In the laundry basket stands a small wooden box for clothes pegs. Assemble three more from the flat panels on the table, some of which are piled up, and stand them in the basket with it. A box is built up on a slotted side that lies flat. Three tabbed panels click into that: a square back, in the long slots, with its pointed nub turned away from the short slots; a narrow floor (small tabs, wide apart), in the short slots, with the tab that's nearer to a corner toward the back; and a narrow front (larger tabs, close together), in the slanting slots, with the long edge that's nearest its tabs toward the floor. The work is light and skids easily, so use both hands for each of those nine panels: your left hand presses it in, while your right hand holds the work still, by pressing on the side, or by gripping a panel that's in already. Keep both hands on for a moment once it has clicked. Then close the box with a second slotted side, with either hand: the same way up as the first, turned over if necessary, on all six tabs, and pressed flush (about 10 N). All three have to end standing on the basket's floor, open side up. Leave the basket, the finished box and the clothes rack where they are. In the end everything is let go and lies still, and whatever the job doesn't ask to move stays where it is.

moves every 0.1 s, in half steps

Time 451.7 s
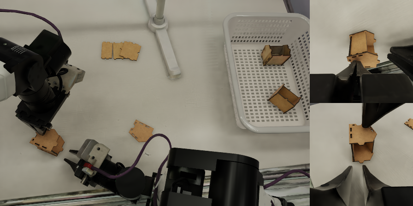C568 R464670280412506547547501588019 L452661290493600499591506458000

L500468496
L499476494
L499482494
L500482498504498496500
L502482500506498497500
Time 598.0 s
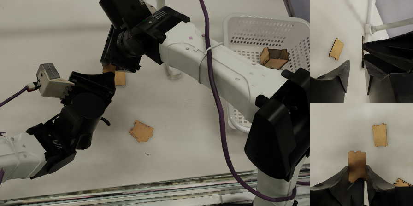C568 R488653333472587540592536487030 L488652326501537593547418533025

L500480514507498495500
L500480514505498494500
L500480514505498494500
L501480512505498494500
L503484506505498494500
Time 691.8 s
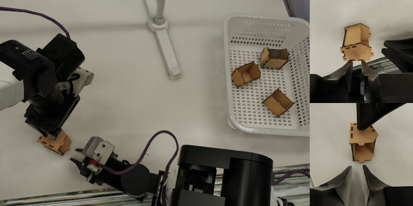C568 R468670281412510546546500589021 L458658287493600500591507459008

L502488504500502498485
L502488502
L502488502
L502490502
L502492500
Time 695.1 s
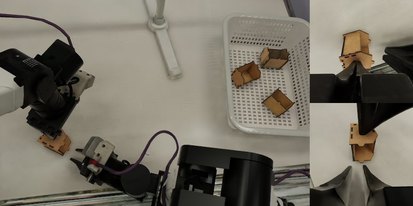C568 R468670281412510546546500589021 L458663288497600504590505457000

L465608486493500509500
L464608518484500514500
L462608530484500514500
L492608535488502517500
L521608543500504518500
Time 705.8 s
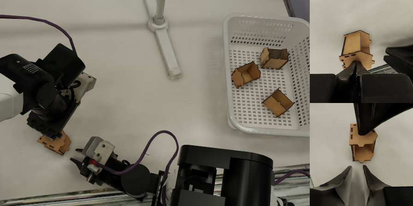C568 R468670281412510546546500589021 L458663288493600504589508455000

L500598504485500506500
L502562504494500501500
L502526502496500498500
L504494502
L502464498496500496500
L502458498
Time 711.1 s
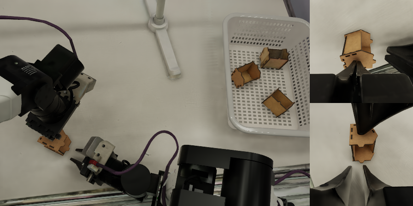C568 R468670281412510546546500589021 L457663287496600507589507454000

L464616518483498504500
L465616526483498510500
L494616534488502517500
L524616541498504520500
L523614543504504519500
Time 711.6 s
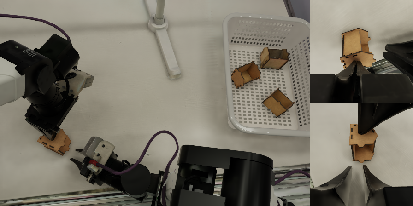C568 R468670281412510546546500589021 L457663288496600493590500456000

L529614513511504513500
L536614486515502506500
L536614484516502502500
L507614475510498497500
L478614463501494492500
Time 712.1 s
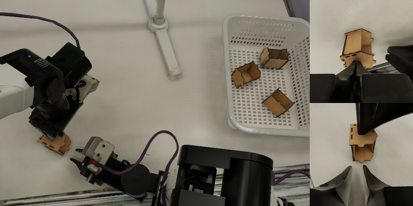C568 R468670281412510546546500589021 L457663287488599502587511453000

L468616460495494491500
L486616482488496497500
L501616508481498506500
L501604506483500510500
L499592506485500510500
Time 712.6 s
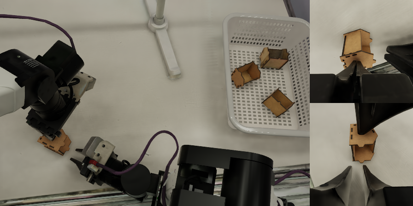C568 R468670281412510546546500589021 L457663287494600502589506454000

L500556504496500504500
L502522504
L502490504498500502500
L500462500498500502500
L500458500
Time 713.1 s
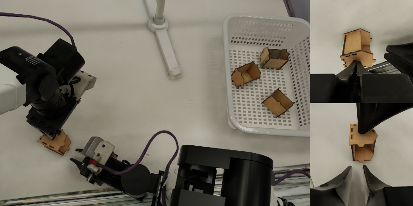C568 R468670281412510546546500589021 L457662288494600501589506454000

L500454500
L497470494
L495482489
L497490492
L498492496
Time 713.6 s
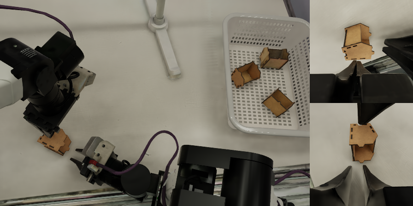C568 R468670281412510546546500589021 L457658288494600500589506454000

L500492498
L500492500
L502494500
L502494502
hold
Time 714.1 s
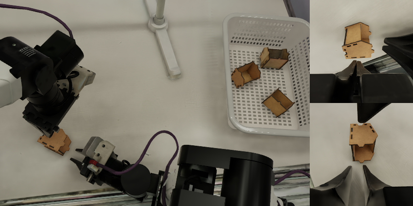C568 R468670281412510546546500589021 L457657288494600500589506454000

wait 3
L500504502
L501506506502502498500
L501512510
L500518514
L500526516502504498500
L500534518
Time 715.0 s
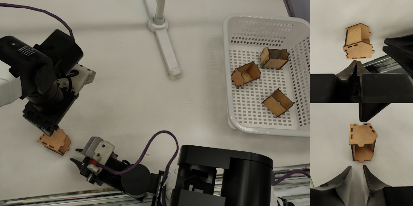C568 R468670281412510546546500589021 L457657288494600501588506454000

L501540512
L498546504
L494544497494502503500
L494538495494502503500
L494532497494500503500
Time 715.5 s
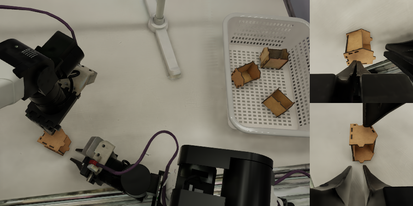C568 R468670281412510546546500589021 L458659290495600502588506453000

L494528497
L494542495494500503500
L494556495494500503500
L494584495491500505500
L494604497491500505500
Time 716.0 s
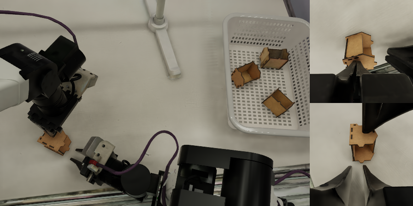C568 R468670281412510546546500589021 L457663290494600501588506453000

L496600500494500503500
L496612500493500505500
L498620502494500503500
L484620478496500504500
L471620452496500504500
L466620482494500503500
L462620514489500507500
L459620524481500512500
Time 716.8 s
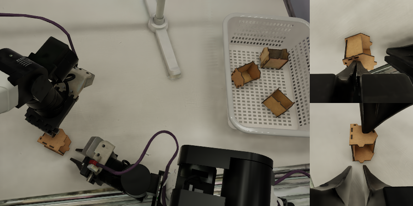C568 R468670281412510546546500589021 L457663290500600505588502453000

L491620529484502514500
L520620538494504517500
L520620538502506518500
L525620511509504513500
L534618482513504506500
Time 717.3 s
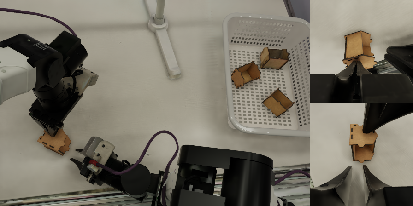C568 R468670281412510546546500589021 L457663290492599494588504453000

L532620481514502502500
L503620472506500497500
L476620461497496492500
L467620456493496491500
L466620484486496496500
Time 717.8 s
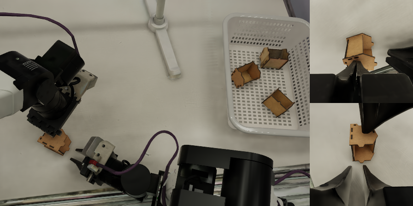C568 R468670281412510546546500589021 L457663290495600507588508452000

L462620514479498504500
L461620524479500510500
L491620529484502514500
L520620538496504518500
L522620539502506516500
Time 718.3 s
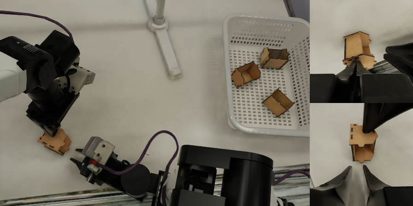C568 R468670281412510546546500589021 L457663290497600493589499454000

L525620511509504513500
L534618482513502506500
L532620481514502502500
L503620472506500497500
L476620459497496492500
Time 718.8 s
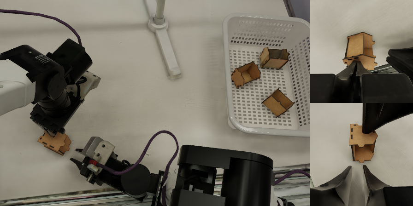C568 R468670281412510546546500589021 L457663290490599504587511452000

L467620456491496491500
L466620484484498496500
L462620514479498506500
L461620522479500510500
L491620529484502514500
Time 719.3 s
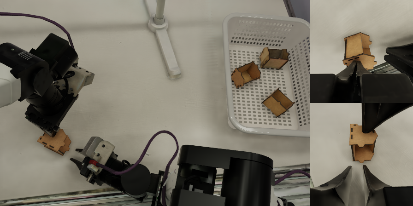C568 R468670281412510546546500589021 L457663290501600498589499454000

L520620536496504516500
L522620539502504516500
L525620511509504513500
L534618482511502505500
L532620481512502501500
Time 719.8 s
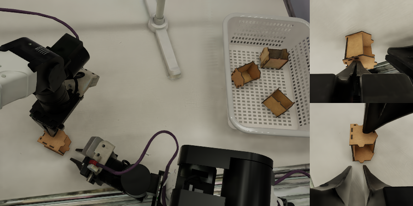C568 R468670281412510546546500589021 L457663290490599498587508452000

L503620472506500497500
L476620459497496494500
L467620454493496493500
L484620478486498496500
L500620504479498504500
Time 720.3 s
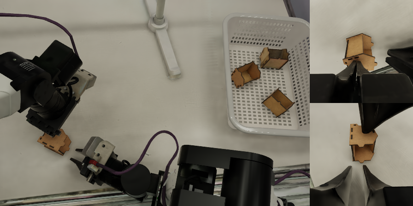C568 R468670281412510546546500589021 L457663290496600507588507453000

L498608504479500508500
L498596502483500508500
L498560502492500503500
L498526502496500502500
L498494502
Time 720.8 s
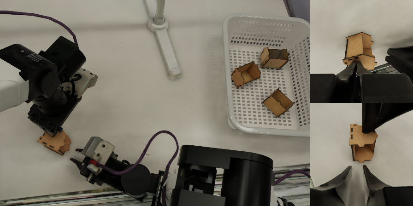C568 R468670281412510546546500589021 L457663290494600501588506453000

L496464498496500500500
L496458498
L496456498
L493474493
L491488489
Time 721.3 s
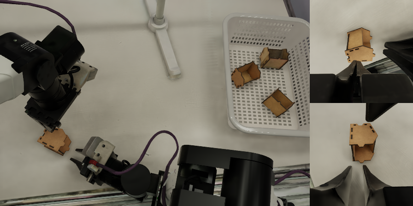C568 R468670281412510546546500589021 L458657291494600502588506453000

L493498491
L496500496
hold
hold
hold
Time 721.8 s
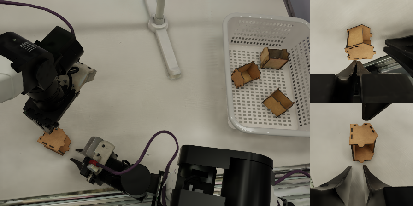C568 R468670281412510546546500589021 L457656290494600500588505453000

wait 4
L502504500502500500500
L502506500
L506512499504502500500
L507520495
L509528493502504500500
L507536491
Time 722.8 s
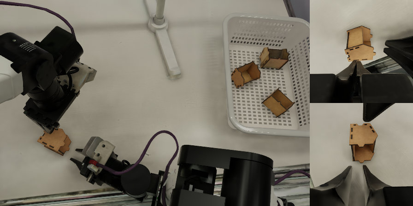C568 R468670281412510546546500589021 L457657290494600500588505452000

L506538487
L506538487
L503532488500502502500
L503526490
L505520494
